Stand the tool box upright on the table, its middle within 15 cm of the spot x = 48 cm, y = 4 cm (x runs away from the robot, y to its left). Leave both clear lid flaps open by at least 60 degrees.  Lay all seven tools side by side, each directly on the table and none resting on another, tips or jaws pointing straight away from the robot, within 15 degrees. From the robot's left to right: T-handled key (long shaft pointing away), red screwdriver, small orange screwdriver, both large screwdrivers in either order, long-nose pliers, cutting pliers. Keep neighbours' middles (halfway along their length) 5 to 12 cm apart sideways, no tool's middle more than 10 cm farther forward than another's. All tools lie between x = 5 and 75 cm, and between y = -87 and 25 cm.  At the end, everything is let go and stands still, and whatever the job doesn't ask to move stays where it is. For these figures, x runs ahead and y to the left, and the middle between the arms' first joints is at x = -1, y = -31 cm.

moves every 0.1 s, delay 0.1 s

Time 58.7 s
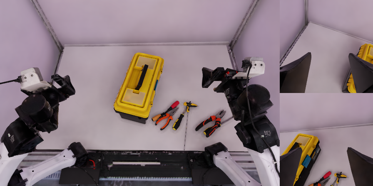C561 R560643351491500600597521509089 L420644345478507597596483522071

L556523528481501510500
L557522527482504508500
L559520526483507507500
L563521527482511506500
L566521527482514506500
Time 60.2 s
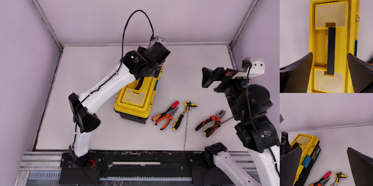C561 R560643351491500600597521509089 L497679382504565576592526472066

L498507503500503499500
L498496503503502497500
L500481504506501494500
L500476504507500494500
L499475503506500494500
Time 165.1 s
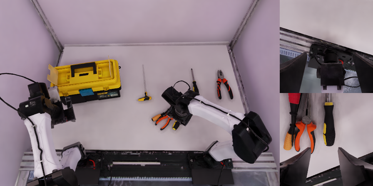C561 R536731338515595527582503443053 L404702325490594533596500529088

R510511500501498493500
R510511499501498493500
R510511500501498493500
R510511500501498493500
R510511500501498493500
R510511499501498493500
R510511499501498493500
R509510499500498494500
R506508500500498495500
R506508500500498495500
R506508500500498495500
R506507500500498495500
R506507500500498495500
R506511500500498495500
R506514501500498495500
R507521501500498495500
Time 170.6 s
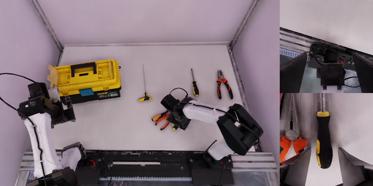C561 R538747338520594527583498444053 L404702325490594533596500529088

hold
hold
hold
hold
R500500499500500500460
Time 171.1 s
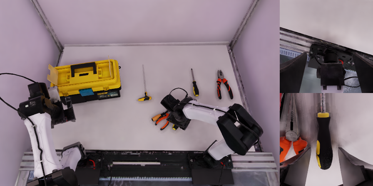C561 R538747338520594527583499444053 L404702325490594533596500529088

R500500499500500500460
R500500499500500500460
R500499500500500500472
R500499499500500500472
R500499499500500500472
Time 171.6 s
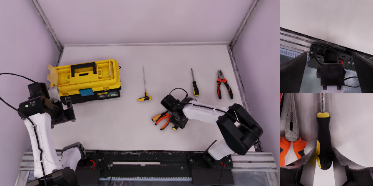C561 R539747338520594527583499444030 L404702325490594533596500529088

R500497499
R500494499
R500485500
R500476499
R499460501
R497446503
R496446504
R499454501
R503471496
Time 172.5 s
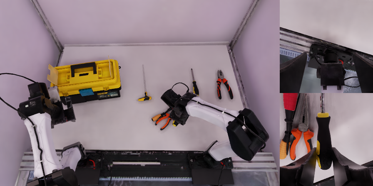C561 R537733340518594529583501444030 L404702325490594533596500529088

R504483495
R503488497
R500488500
R498488502
R497488503
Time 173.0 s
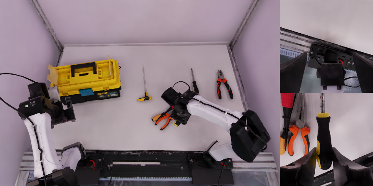C561 R539732338521594526583497444030 L404702325490594533596500529088

R497488503
R497488503
R497489503
R497490503
R497491503
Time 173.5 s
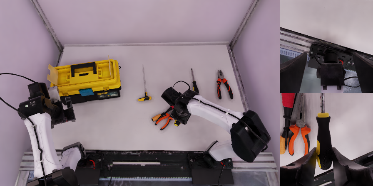C561 R539731338521594526583497444030 L404702325490594533596500529088

R497492503
R498494502
R499495501
R499494501
R498495501
R498495501
R498495502
R498495502
R498495502
R498495502
R498495502
R498495502
R499497501
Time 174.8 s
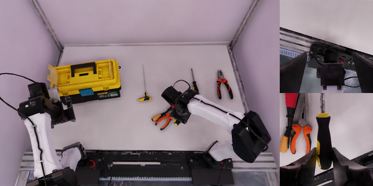C561 R538730338520594527583498444030 L404702325490594533596500529088

hold
hold
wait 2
R503501509500497500490
R505501518500494500490
R510503540499486500490
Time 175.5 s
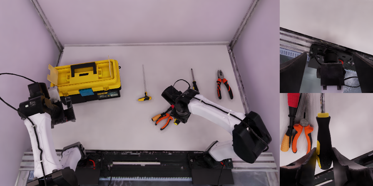C561 R539729339520594528584498446030 L404702325490594533596500529088

R512504561499480501490
R512507578500473502490
R510508586501467503490
R509508588502463504490
R508507591503461504490
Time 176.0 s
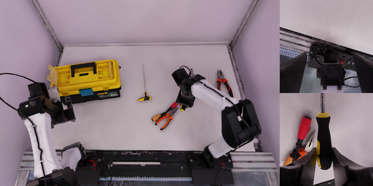C561 R548730361517595528592495462030 L404702325490594533596500529088

R505513580504464504490
R503519568504468504490
R498526544504476504490
R494530528503483504490
R491528518504489504490
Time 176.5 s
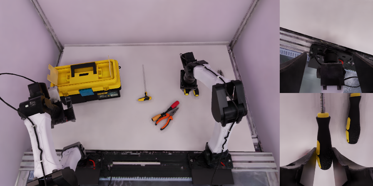C561 R554736385507595531600495493030 L404702325490594533596500529088

R491526513504494504490
R493526508503496504490
R494527504501498504490
R494524503501498504490
R494520503501498504490
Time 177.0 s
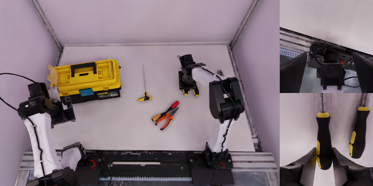C561 R553742388505594534600495499030 L404702325490594533596500529088

R494516503501498504490
R494513502501499504490
R494513502500499504490
R494513501500499504490
R494513500500499504490
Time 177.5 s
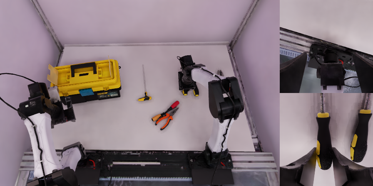C561 R553743389505594535600495499030 L404702325490594533596500529088

R494512500500499504490
R494512500500499504490
R495512500500499504490
R495512500500499504490
R495512500500499504490
R495513500500499504490
R495512499500499504490
R495511499499499504490
R496509501500499503490
R496508502500499503490
R497507502
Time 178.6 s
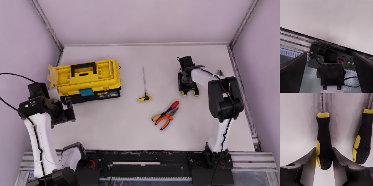C561 R553745389503594535600497500030 L404702325490594533596500529088

R497507501
R497507501
R496507501
R497507501
R497507501
R497507501
R497507501
R497507501
R497506501
R498505500
R499503500
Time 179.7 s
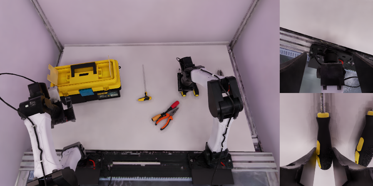C561 R552746389501594535600498500030 L404702325490594533596500529088

hold
hold
hold
hold
R500500499500500500518
R500500500500500500518
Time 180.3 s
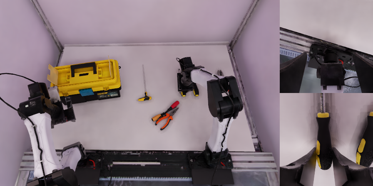C561 R552747389501594535600499501030 L404702325490594533596500529088

R500500500500500500517
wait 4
R500496499
R500492499
R500479499
R500466499
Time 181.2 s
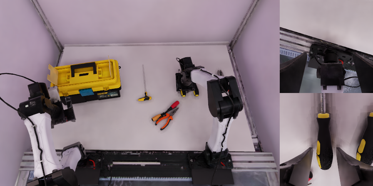C561 R551747389501594535600499501046 L404702325490594533596500529088

R498454498498492498500
R496444498498485497500
R493449492496470495500
R492460483492457493500
R489473475489446492500
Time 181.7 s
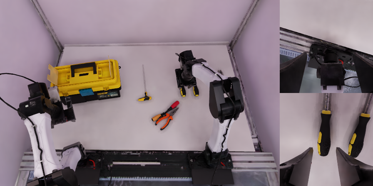C561 R552736390499595532599496515046 L404702325490594533596500529088

R486481471487438492500
R485484471488434494500
R486486472488433495500
R486488473489432498500
R486488474490431501500
